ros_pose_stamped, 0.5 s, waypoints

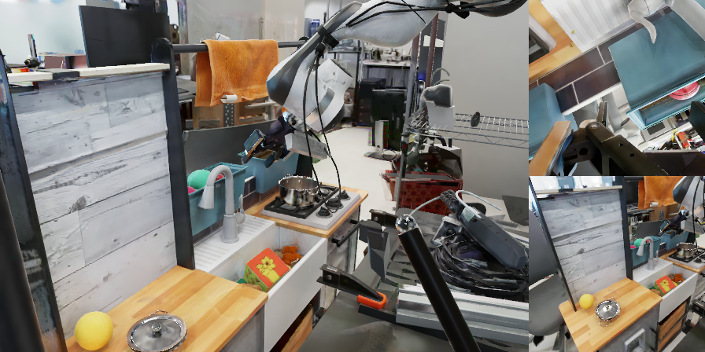R 730 -218 303, 65 8 -76, 29 90 34, 78. Camera 119 684 638, 51 -80 -32, -84 -54 0
pose: {position: {x: 0.7296, y: -0.2179, z: 0.3030}, orientation: {x: 0.198, y: 0.916, z: 0.113, w: 0.331}}
gripper: {position: 0.0777}

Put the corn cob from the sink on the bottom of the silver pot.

pose: {position: {x: 0.6435, y: -0.1967, z: 0.2060}, orientation: {x: -0.028, y: 0.990, z: 0.067, w: 0.120}}
gripper: {position: 0.0784}
